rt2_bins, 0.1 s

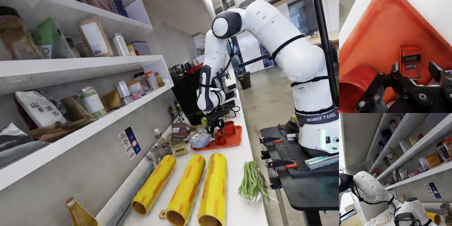R 442 -270 63, -1 1 -100, 81 59 0, 61. Camera 239 763 543, 41 -89 -20, -87 -32 -37

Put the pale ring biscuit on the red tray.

0 130 132 143 128 128 131 82
